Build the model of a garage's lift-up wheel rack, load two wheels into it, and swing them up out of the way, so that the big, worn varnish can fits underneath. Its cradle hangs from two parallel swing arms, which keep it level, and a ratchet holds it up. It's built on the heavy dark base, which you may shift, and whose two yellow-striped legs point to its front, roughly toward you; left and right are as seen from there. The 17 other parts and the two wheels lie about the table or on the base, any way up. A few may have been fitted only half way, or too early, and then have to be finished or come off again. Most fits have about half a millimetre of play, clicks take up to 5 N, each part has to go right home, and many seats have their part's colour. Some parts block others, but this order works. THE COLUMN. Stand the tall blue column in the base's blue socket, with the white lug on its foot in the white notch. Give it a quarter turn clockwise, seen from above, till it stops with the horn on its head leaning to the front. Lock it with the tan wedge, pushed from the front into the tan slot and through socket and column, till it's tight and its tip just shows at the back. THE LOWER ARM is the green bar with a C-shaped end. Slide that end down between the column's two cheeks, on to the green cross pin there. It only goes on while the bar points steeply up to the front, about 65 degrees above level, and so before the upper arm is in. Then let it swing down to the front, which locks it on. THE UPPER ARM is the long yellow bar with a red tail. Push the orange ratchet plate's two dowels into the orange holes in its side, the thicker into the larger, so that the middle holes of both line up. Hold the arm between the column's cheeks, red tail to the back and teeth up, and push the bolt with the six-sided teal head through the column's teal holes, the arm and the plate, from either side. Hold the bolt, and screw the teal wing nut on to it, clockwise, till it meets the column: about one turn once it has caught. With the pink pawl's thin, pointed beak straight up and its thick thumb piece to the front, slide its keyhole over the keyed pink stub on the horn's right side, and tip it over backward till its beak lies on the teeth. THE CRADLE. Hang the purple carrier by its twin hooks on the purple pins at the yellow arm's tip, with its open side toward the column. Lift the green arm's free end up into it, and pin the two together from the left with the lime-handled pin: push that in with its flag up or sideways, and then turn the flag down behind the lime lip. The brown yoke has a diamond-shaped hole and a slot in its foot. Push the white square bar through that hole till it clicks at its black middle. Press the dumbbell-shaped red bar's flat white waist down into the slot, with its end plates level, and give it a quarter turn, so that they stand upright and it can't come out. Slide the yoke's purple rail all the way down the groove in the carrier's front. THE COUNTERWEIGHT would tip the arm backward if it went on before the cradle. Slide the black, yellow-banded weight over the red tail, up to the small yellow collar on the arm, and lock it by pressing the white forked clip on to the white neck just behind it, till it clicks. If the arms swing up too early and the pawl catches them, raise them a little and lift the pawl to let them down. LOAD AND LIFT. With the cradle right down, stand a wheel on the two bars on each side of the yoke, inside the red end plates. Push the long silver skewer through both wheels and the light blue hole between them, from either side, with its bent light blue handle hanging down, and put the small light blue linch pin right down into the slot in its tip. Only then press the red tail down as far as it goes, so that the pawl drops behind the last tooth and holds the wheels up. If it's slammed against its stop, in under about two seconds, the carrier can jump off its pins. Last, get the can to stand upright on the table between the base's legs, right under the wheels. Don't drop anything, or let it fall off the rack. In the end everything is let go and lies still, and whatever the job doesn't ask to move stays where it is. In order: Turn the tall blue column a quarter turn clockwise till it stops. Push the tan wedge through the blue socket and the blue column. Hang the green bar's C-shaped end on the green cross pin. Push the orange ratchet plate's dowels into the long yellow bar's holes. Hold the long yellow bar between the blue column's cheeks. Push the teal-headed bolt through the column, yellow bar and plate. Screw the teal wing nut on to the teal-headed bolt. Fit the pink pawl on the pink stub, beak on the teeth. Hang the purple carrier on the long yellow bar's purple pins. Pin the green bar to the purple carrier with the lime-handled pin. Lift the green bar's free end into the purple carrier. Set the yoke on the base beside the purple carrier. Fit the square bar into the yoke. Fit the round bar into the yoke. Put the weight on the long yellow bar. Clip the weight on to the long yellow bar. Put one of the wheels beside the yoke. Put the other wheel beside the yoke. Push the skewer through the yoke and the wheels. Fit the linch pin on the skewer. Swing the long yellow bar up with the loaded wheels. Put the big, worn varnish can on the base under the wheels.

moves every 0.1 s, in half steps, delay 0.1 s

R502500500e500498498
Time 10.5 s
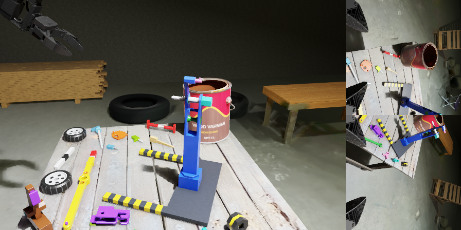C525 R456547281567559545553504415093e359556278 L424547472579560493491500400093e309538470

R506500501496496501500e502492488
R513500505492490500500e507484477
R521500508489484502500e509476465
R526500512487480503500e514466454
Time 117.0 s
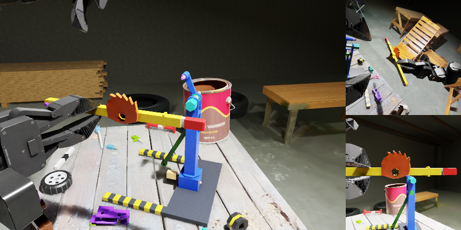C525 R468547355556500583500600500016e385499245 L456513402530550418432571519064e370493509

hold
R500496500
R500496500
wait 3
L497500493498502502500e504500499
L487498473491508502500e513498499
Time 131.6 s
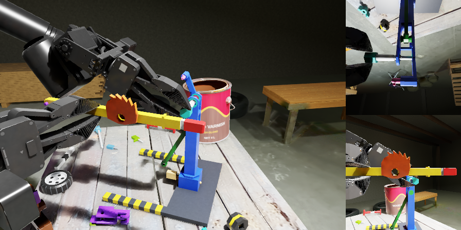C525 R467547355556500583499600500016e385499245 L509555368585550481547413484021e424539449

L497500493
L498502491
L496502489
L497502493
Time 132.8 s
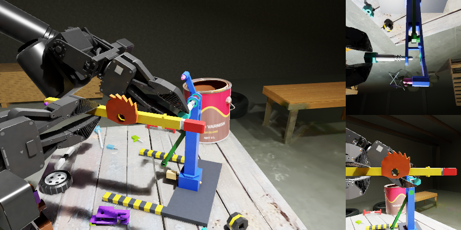C525 R467547355556500583499600500016e385499245 L507555364585550480547413484021e424540445

L497502493
L497502493
L496502491
L497500493
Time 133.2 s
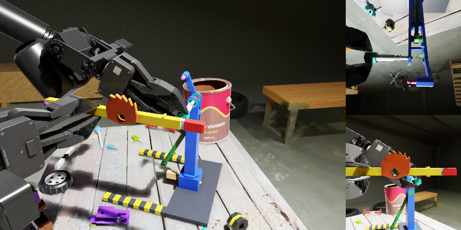C525 R467547355556500583499600500016e385499245 L507555363585550480547413484021e424540444

L498500491
L500500492
L498500491e494510491
L499500496e493510494
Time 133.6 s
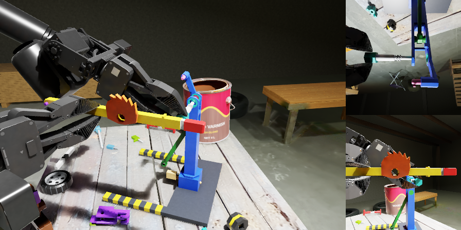C525 R467547355556500583499600500016e385499245 L506555361584550480547413484021e424540442

L497504493
L497502493
L496500491
L497502493
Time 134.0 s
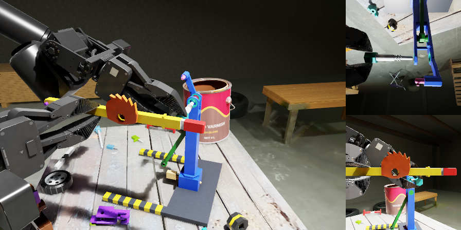C525 R467547355556500583499600500016e385499245 L506555360585550480547413484021e424541441

L497502493
L497502493
L496502489
L496500491
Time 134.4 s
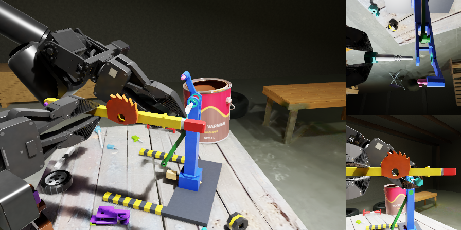C525 R468547355557500582499600500016e385499245 L506555359585550481547413484021e424541440

L497500495
hold
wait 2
L503490495503504496490e504494503
L513464488512508484490e511482506
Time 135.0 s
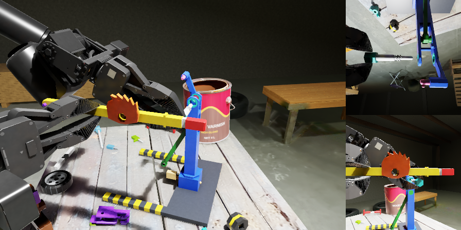C525 R468547355557500582499600500016e385499245 L505555358584550480547413484021e424540439

L524426483523516468490e522462513
L530394474534522454490e532442521
L527370467543528444490e537424526
L516358454552532435490e537408530
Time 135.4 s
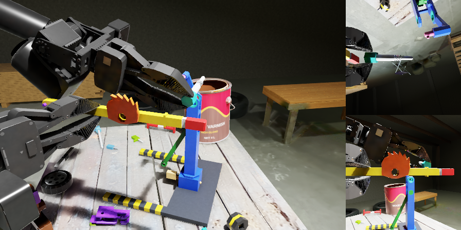C525 R468547355557500582499600500016e385499245 L509539353592532476522410463021e428532442

L506362450562532429490e534392532
L495374448571532427490e528380532
L489396455578530429490e519372535
L490420469582526431490e507368536
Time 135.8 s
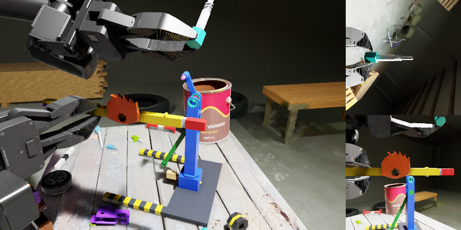C525 R468547355557500582499600500016e385499245 L509512341592500460468438428021e434511447

L497444487583520438490e495368534
L509464508581512444490e483372531
L520474529578506449490e476380528
L529480547573502456490e468392526
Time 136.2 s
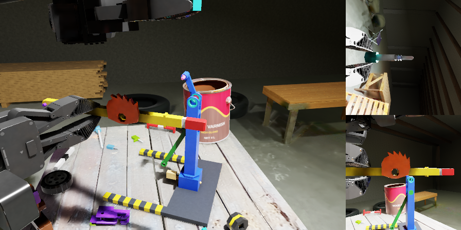C525 R468547355557500582499600500016e385499245 L508503338582490444444505417021e433487453

L535482558563498464490e464408523
L534482560551494472490e468426518
L528486551537494479490e473446511
L518490532521496488490e482468506
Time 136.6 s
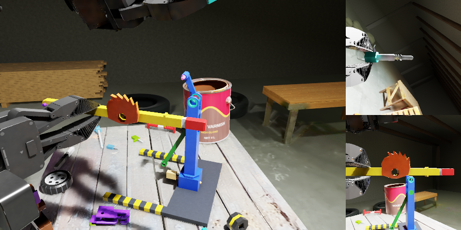C525 R468547355557500582499600500016e385499245 L514500348581495442451550428021e428470457

L509496516509498496490e493488505
L503498507
L502498502
hold
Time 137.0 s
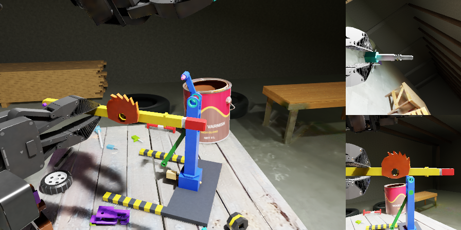C525 R468547355557500582499600500016e385499245 L516499351582496442454556431021e426467458

hold
L500500500502502498490e499500504
L498502500507506497490e496500509
L497508504515510495490e492500517
L496514509524514493490e488498526
